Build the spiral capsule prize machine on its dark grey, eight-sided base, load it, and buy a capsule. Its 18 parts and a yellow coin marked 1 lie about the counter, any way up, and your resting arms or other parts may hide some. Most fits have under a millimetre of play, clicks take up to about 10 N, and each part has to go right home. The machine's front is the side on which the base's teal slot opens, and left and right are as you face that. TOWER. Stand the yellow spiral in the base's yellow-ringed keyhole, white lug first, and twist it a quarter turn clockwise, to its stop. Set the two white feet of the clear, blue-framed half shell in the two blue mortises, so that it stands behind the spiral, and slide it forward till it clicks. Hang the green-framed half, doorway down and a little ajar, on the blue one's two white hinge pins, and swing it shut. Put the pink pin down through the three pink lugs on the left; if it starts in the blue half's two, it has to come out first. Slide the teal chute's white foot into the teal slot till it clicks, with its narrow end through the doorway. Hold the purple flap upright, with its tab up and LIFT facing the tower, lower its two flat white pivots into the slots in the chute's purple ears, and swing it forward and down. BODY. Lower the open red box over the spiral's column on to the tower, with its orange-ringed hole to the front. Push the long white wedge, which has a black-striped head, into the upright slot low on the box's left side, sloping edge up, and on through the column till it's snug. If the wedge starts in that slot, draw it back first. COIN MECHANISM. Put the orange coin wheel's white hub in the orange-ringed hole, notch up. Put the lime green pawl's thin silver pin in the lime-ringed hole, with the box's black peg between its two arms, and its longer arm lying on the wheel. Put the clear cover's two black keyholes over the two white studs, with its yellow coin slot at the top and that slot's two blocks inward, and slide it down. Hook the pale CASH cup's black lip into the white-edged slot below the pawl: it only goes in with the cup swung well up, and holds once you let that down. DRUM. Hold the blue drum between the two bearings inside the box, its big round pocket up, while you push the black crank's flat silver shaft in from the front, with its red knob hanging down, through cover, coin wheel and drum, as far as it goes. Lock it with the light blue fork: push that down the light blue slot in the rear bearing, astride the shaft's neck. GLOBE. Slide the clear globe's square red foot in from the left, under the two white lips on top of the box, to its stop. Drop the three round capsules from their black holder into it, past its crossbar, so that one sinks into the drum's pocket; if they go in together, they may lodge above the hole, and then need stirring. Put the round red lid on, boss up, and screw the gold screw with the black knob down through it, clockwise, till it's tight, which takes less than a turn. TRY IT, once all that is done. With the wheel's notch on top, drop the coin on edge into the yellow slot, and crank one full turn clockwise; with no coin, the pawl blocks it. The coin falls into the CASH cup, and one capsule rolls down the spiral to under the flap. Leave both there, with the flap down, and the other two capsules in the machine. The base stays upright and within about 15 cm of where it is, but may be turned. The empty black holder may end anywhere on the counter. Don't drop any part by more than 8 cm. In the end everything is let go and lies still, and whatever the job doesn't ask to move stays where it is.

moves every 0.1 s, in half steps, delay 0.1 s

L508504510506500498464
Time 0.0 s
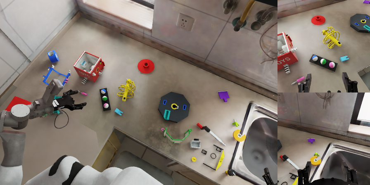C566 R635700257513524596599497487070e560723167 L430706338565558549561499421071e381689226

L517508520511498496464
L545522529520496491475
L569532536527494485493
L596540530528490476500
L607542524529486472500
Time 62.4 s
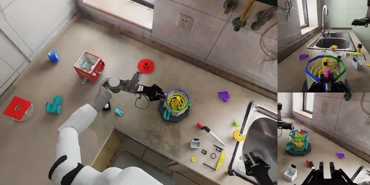C566 R611702273472512595594486530014e590669145 L534721346596500473473500404011e419714299

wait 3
L501500502
L501504502
L501506502
L500508500
L502508499e497490509
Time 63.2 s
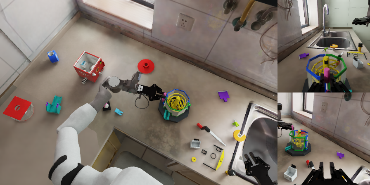C566 R611702273472512595594486530014e590669145 L534721346596500473473500404011e419714299

L501508497e496488512
L500510500
L500508500
L500508500
L500506500
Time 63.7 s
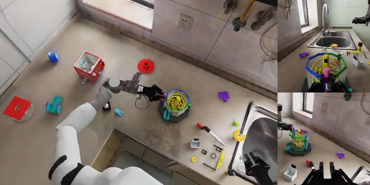C566 R611702273472512595594486530014e590669145 L534723346596500473473500404011e418712300

L500506500e499490511
L501508497e497488511
L500510500
L500510500
L499508503
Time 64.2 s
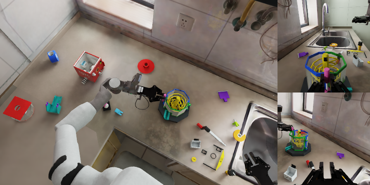C566 R611702273472512595594486530014e590669145 L534725346596500473473500404011e417711301

L500506500
L500508500
L500508500e501492508
L500510500e499490511
L500510500
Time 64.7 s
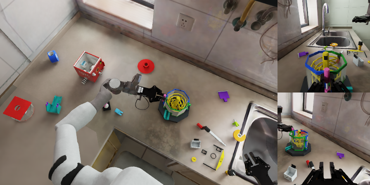C566 R611702273472512595594486530014e590669145 L534726346596500473473500404011e417711302

L500508500
L500506500
L500508500
L500510500
L500510500
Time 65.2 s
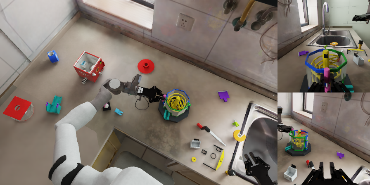C566 R611702273472512595594486530014e590669145 L534727346596500473473500404011e417710302

L500508500e501490510
L500508500e499490511
L498510501
L500508500
L500508500
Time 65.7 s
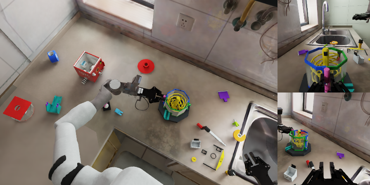C566 R611702273472512595594486530014e590669145 L534729346596500473473500404011e417709303

L500506500
L500508500
L499508498
L499510498e501492508
L497510499e501490508
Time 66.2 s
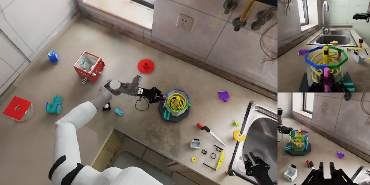C566 R611702273472512595594486530014e590669145 L534730346596500473473500404011e418710303

L498508501
L498506501
L498506501
L498504501
L500504500
L500504500
L500504500
L500504500
L500504500
L500504500
L500504500501502502514
L500504500501502502508
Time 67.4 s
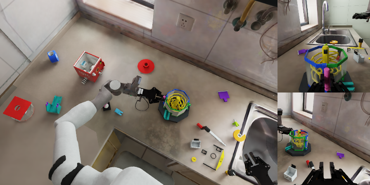C566 R611702273472512595594486530014e590669145 L534731346596500473473500404012e417708304

L500502500500500500506
L501496497
L501494497
L500494500
L494494502
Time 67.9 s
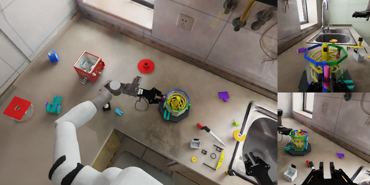C566 R611702273472512595594486530014e590669145 L534732346596501473473500404020e417708304

L489496504
L471498509
L458498514
L443498525508494506500
L434496530515492514500
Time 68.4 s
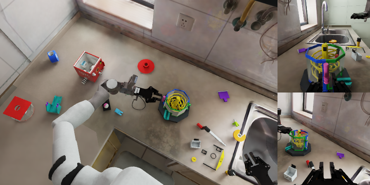C566 R611702273472512595594486530014e590669145 L526730348596501473473501404020e411704304

L419488529530490528500
L410482527542488539500
L399476520547488541500
L396478515548492539500
L388482511548496539500
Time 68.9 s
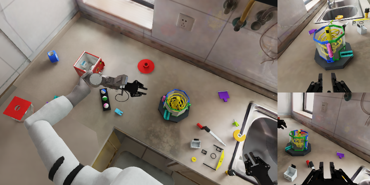C566 R611702273472512595594486530014e590669145 L506727355593534488479525405020e393688300

L382484513548498539500
L376484513550502538500
L373488512548504539500
L373490510546508538500
L372494506544514538500
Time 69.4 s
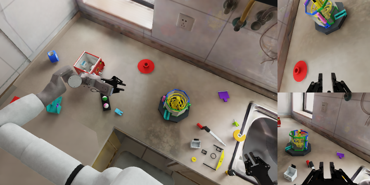C566 R611702273472512595594486530014e590669145 L474722360576564512463557427020e379656289

L370498502542518537500e507372456
L370496501539520536500e512388454
L367502493533524537500
L368502490531526536500
L370500488526526536500
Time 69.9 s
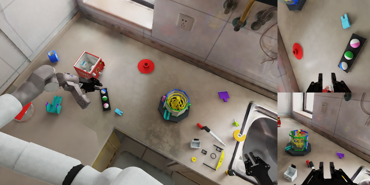C566 R611702273472512595594486530014e590669145 L442722359557579523431561461020e378633277

L373500485522528535500
L374502480518530534500e483508455
L376504480512530532500e480520458
L380504480506528530500
L379510477502528531500
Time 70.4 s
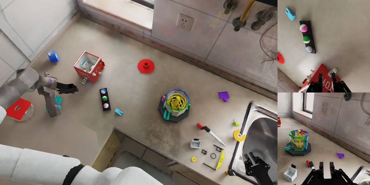C566 R611702273472512595594486530014e590669145 L410724353536591520408538492020e377632268

L380516474498526532500
L383522471493522530500
L389532471487520530500
L393542468485518530500e515482533
L418552468485514526500e519478538
